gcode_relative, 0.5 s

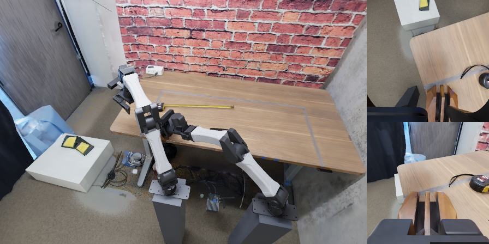R 327 375 45, 37 85 -37, 92 -39 0, 8. L 329 526 202, 11 32 -94, 94 -35 -1, 73. Camera -404 101 946, 67 13 -73, 19 -98 0

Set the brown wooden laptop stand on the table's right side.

T1 G91 G1 X-0.7 Y-0.1 Z-1.3 A-0.2 B0.0 C-0.1 S0.0
T2 G91 G1 X0.0 Y0.0 Z0.0 A0.0 B0.0 C0.0 S74.0
